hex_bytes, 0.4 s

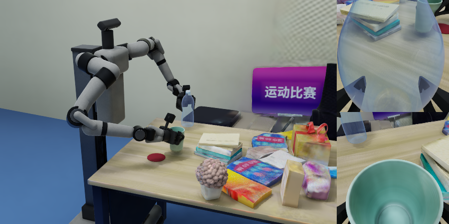R 42 749 1709, 59 31 74, 78 2 -63, 75. L 113 722 2023, 15 35 -92, -99 0 -16, 66. Camera 847, 0 34 94, 100 0 0

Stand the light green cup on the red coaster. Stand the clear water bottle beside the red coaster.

8017FD7FF8008008003BC7FC80F8147F380A80A521
